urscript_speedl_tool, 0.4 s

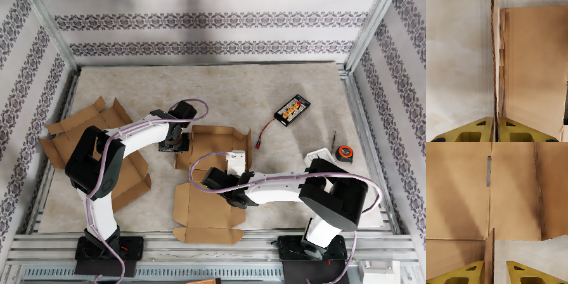R 59 923 412, 4 72 69, 100 -4 -2, 12. L -146 922 514, -6 96 26, 100 7 -3, 1. Camera 966, -1 87 50, 100 2 0

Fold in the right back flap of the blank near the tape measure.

speedl(in_tool([0.008, 0.000, 0.007, 0.02, -0.01, -0.03]), a=5) # right
rq_move(222) # right
speedl(in_tool([0.000, 0.000, 0.000, 0.00, 0.00, 0.00]), a=5) # left
rq_move(255) # left
